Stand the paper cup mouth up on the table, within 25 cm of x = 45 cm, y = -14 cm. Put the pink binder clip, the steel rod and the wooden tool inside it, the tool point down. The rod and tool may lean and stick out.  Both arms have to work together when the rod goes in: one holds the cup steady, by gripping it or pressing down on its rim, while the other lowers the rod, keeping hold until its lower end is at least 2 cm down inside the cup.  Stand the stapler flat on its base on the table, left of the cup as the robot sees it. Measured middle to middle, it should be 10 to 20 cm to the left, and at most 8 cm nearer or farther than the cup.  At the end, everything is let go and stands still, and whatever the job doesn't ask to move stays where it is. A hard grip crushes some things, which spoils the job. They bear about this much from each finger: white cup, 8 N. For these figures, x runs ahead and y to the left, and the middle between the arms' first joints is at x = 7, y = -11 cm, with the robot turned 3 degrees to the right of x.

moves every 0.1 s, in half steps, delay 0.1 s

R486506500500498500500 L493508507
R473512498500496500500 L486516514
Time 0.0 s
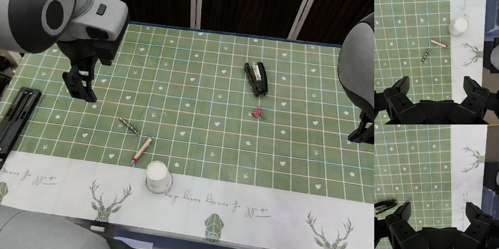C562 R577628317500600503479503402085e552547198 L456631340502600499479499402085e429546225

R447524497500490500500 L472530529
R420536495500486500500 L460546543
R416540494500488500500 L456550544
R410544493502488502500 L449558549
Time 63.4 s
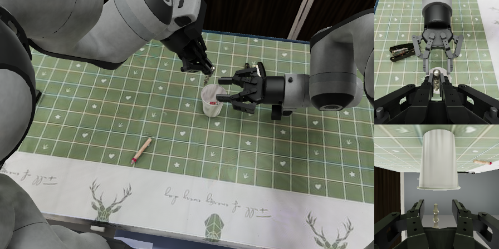C562 R522676367403517516484500401044e575565292 L514658369557582490483500401009e448542280

L497502496
hold
hold
hold
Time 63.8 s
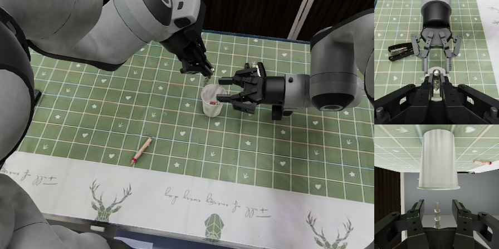C562 R523676367403517516484500401044e575565292 L513658368557582490483500401009e448542280

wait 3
R498506500
R498510500
R496516501
R496522501
R496526503
R494530503
R495532505
R495528505
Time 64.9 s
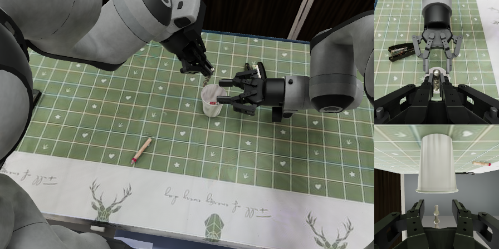C562 R523678366403518516483499401044e575565293 L513658368557582490483500401009e447541280

R495526507
R495524509
R496520511
R496518511
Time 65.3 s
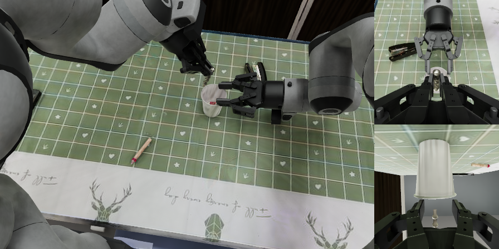C562 R522679365403518516483498401044e575566293 L513658368557582490484500401009e447541280

R496516513
R496516513
R496514511
R495512509
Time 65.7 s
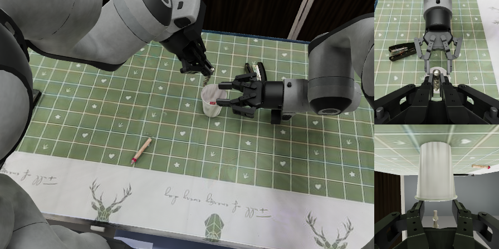C562 R523681366403518516484499401044e575567294 L513658368557582490484500401009e448541280

R497508507
R498508502
R500508500
R500508500 L508508499
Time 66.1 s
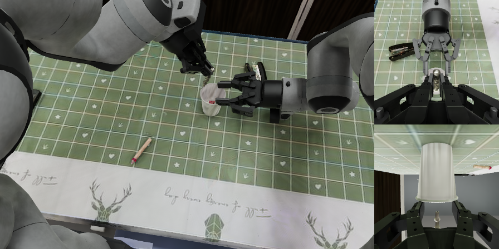C562 R522681367403517516484500401044e575567295 L514658368557582490484500401009e448542280

R500508500 L514516498
R500508500 L522536498
R500508500 L530554499
R500508500 L531576501
R500508500 L525586504
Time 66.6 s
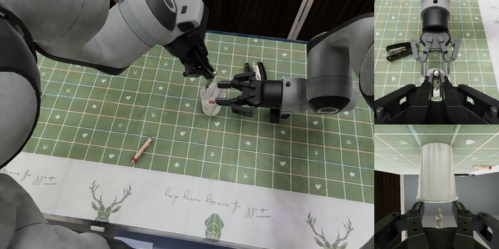C562 R522681367403517516484500401044e575567295 L516662367556582490484499401009e450542282

R500508500 L517574507
R500508500 L512566510
R500508500 L510552514
R500508500 L513544516503502495491
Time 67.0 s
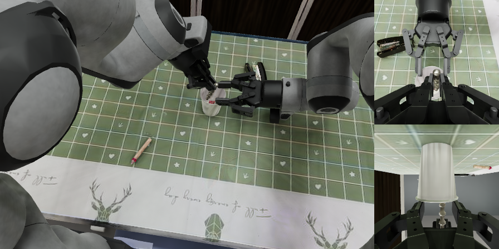C562 R522681367403517516484500401044e575567295 L516672365555583490485498401009e455545286

R500508500 L513536518503502495491
R500508500 L513532518503502495491
R500508500 L513530518503502495491
R500508500 L513528518503502495491
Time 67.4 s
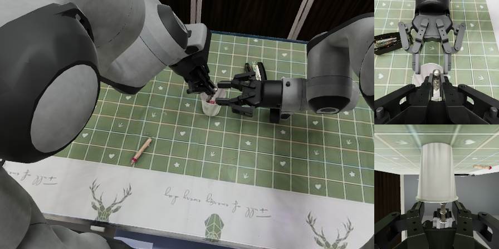C562 R522681367403517516484500401044e575567295 L517676365555583490485498401009e458546288

R500508500 L513528518503502495491
R500508500 L511522518503502495491
R500508500 L511522520503502495491
R500508500 L511520520503502493491
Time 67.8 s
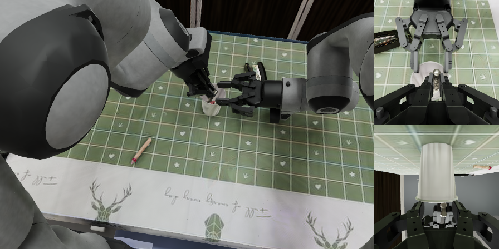C562 R522681367403517516484500401044e575567295 L517678365554583490484498401009e459547289

R500508500 L511518520503502493491
R500508500 L511514518503502493491
R500508500 L513512518503502493491
R500508500 L513508516503502493491
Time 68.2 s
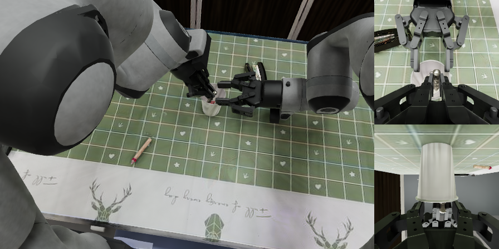C562 R522681367403517516484500401044e575567295 L516680366555583490484498401009e460547290

R500508500 L513508516503502493491
R500508500 L513508516503502495491
R500508500 L510508514
R500508500 L508508511
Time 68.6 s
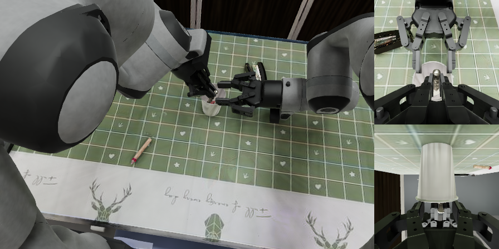C562 R522681367403517516484500401044e575567295 L518680367556582491484500401009e461548290

R500508500 L505504505
R500508500
R500508500
R500508500 L500496498
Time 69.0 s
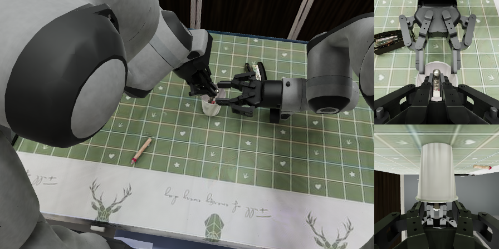C562 R522681367403517516484500401044e575567295 L518681368556582491483500401009e462549292

R500508500 L499494496
R500508500 L499496496
R500508500 L499496496
R500508500 L499496496
R500508500 L499496496
R500508500 L499496496
R500508500 L499496496
R500508500 L499496496
R500508500 L499496496
R500508500 L497496496
R500508500 L498496498
R500508500 L498496498
R500508500 L498498498
R500508500 L497498496
R500508500 L497500496
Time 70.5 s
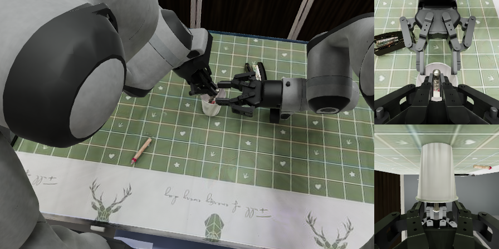C562 R522681367403517516484500401044e575567295 L518681368556582491483500401009e462549292

R500508500 L497500496
R500508500
R500508500
R500508500
R500508500
R500508500
R500508500 L500500500500500500514
